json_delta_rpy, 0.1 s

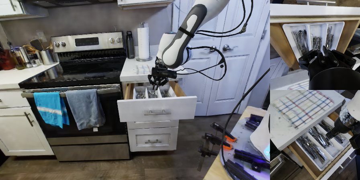R 570 15 -55, 28 4 -96, 70 67 23, 18. Camera 63 605 318, 69 -57 -44, -66 -75 -7

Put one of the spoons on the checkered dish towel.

{"arm": {"position": {"x": 1.5, "y": -0.8, "z": -2.3}}}
